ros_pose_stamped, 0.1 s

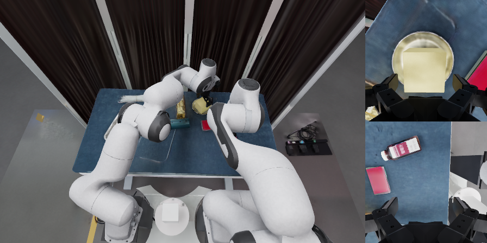R 326 -243 295, -3 1 -100, -100 1 3, 85. L 649 -152 86, -1 0 -100, -77 -64 1, 85. Camera -98 -41 1116, 50 1 -87, 4 -100 1
right_pose: {position: {x: 0.3258, y: -0.2432, z: 0.2949}, orientation: {x: 0.704, y: -0.710, z: -0.016, w: 0.009}}
right_gripper: {position: 0.0849}
left_pose: {position: {x: 0.6486, y: -0.1523, z: 0.0862}, orientation: {x: 0.905, y: -0.425, z: -0.003, w: 0.003}}
left_gripper: {position: 0.0849}

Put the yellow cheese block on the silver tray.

left_pose: {position: {x: 0.6505, y: -0.1528, z: 0.0669}, orientation: {x: 0.904, y: -0.427, z: -0.001, w: 0.002}}
